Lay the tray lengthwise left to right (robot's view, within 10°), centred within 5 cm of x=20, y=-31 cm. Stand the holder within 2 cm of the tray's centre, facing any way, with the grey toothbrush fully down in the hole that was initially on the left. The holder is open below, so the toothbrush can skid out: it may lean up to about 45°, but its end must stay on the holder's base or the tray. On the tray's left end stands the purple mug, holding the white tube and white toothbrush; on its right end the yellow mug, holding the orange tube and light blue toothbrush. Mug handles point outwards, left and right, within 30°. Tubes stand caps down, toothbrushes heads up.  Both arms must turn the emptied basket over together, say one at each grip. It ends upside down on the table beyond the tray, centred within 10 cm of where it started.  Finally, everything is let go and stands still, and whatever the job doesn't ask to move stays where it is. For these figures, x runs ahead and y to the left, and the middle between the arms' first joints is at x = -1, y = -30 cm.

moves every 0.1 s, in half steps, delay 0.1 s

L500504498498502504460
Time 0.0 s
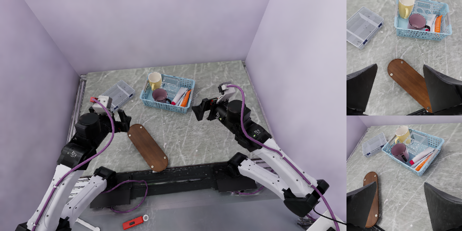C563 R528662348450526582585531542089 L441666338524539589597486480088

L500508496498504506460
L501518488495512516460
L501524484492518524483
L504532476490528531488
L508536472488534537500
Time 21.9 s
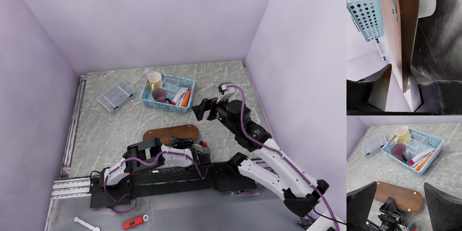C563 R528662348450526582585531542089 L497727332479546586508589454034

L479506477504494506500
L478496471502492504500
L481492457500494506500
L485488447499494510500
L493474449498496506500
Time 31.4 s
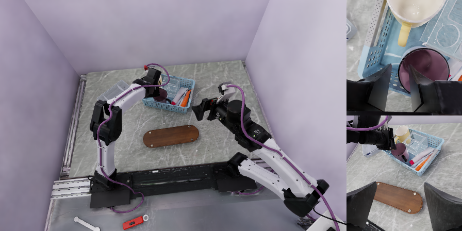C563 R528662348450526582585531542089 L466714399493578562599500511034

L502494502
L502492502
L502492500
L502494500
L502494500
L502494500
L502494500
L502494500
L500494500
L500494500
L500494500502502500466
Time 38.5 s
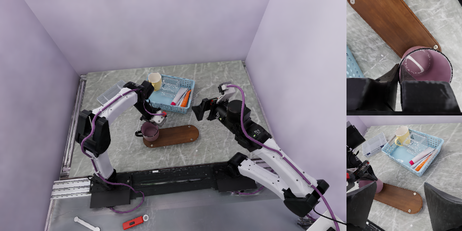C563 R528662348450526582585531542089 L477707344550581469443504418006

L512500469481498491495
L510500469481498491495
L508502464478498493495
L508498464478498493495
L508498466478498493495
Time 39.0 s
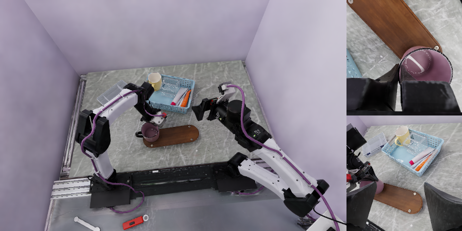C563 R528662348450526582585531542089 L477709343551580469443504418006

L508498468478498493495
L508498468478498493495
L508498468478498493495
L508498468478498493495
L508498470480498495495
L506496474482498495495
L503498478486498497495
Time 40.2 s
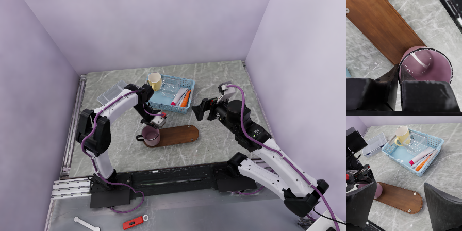C563 R528662348450526582585531542089 L478708339554575462444498417006

hold
R494496500502494498482 L500500502500500500529
R486494501506490498482 L500500502500500500529
R473500516509480491486 L500500504502500500525
R462506532511472483500 L497502508
R455520553510468477500 L497502508
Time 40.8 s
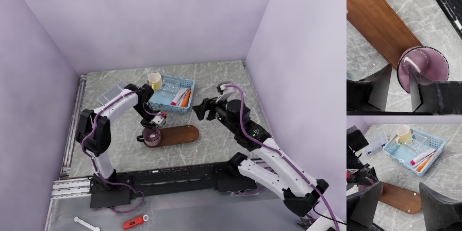C563 R527663349447526581584529546071 L478708338554574461445497417033

R452528563510464473500 L496500506504502502500
R454516561512466477500 L496500506
R452508561513464481500 L494492502502502504500
R452500561515462483500 L490486499
R452502567515462485500 L490480497500502506500
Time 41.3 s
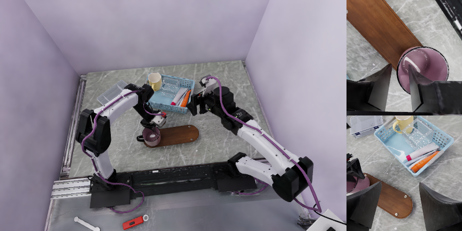C563 R520675361441541570580516558071 L478708338554574461445496417033

R451512571511462483500 L492470503502502506500
R452520569509462485500 L494460508504502504500
R450520569509460485500 L494456508506500504500
R463504548511468491500 L492468505504500504500
R463506548510468493500 L490468507506494504500
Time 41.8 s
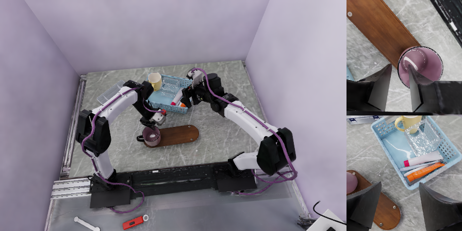C563 R513684374435550557569508572071 L478703338554574460445495417033

R461510550508466495500 L487462513508488503500
R456518565506464492500 L487454519510484501500
R465518548504472494500 L489456517512486501500
R467524542502470494500 L483454515514482499500
R465522542502466496500 L477456511514476499500
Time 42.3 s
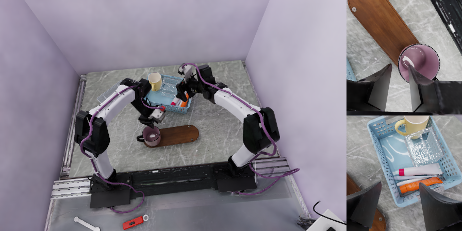C563 R506690385430553548558503582071 L477699339555575463451494413033

R458526559500462496500 L469460510514470499500
R469526540498470496500 L475472508514476499500
R472534532496472496500 L474478506512474499500
R470532530496470498500 L472484506510472499500
R461530552496468500500 L464484504510466499500
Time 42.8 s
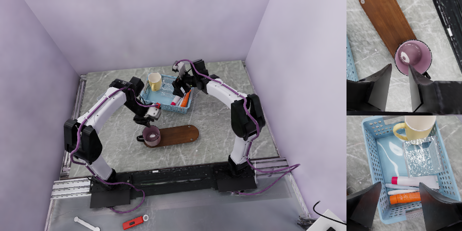C563 R500696396425555537545501589071 L472694339560575474464496407033

R473528540496474502500 L471482508512474499500
R478532537494478502500 L467478508512470497500
R478528537496480502500 L461478508512464497500
R474510536500482504500 L464486506510466499500
R480508529500486504500 L458478505512462497500
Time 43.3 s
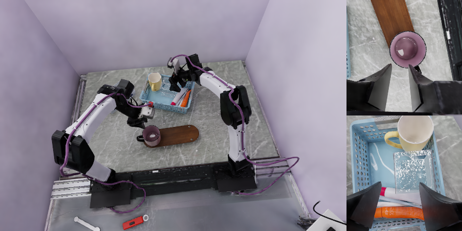C563 R494701408422555529535500594071 L465692337565575486483496401033

R491510509496488502500 L455474507514458497500
R496502504496490504500 L444478504512450497500
R496498500496492504500 L438474504512446495500
R501500492494494504500 L437474506514444495500
R499500490494494502500 L437476508512444495500
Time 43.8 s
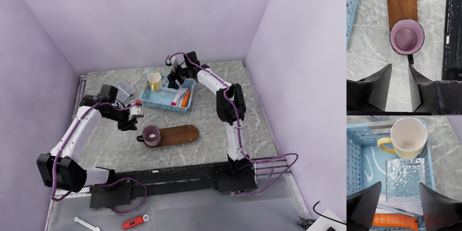C563 R492703412421554528532499595071 L455687335568573507512498401033

R499500490494494502500 L439478508512444495500
R499500490496494502500 L437476510512444495500
R499500492496494502500 L435478510512446495500
R500502494 L433476510514446495500
R500502496 L433478510514446495500
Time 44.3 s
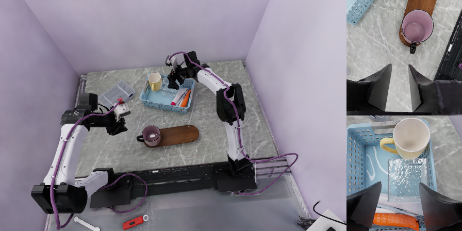C563 R492702411420554525530501595071 L443683333565569532545499411033

L433476508514446495500
L433474508514446495500
L433474510516448493500
L431474510516448493500
L431472510518450493500
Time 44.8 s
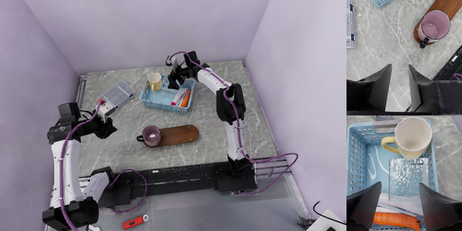C563 R492703411419554524529502596071 L430679331553564556573499432033

L431468510521450491500
L431466510523452491500
L433468510522454493500
L439468510520460495500
L449472513518468497500
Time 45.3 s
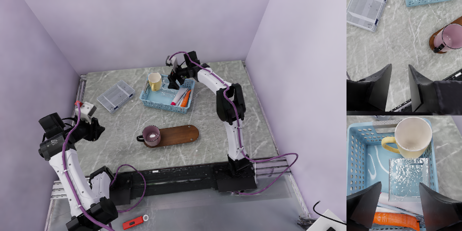C563 R492703411419554524529502596071 L417675330533557575592497461033

L455476513516474499500
L461480512516480503500
L465482512516484505500
L467484510514486507500
L469484510514488507500
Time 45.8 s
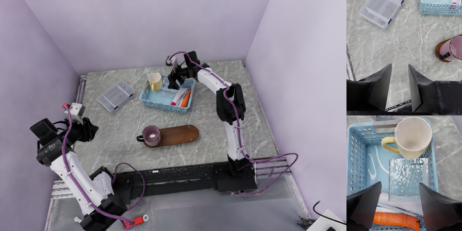C563 R492703411419554524529502596071 L411672329522552582597494477033

L473486512512490507500
L473486510511490509500
L471488510511490509500
L473488510511492511500
L477490511509494511500
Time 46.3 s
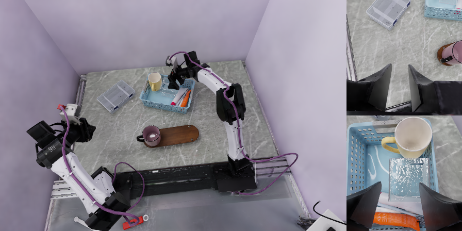C563 R492703411419554524529502596071 L408671329517551585598493484033

L483490513509498511500
L483490513509500511500
L483490513509500511500
L483490511507500510500
L485490511507500510500
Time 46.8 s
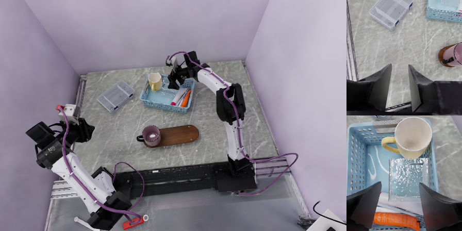C563 R492703411419554524529502596071 L407671329516550585599494485033

L489492509505500508500
L492494505504500506500
L496498502
hold
hold
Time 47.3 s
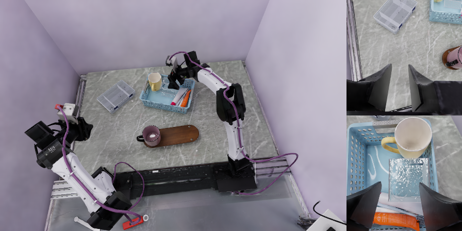C563 R492703411419554524529502596071 L406670330514547587599498485033

hold
R498498506502502502500
R495498512506504502500
R486514507504504502500
R480532501
R484532497
R478538497
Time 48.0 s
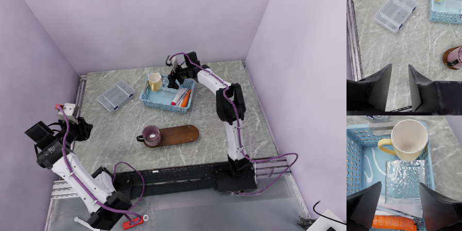C563 R492703413419552527531499595071 L406670330514547587599498485033

R474540496
R474546496
R480544495492500497500
R482540495492500497500
R484532495494502498500
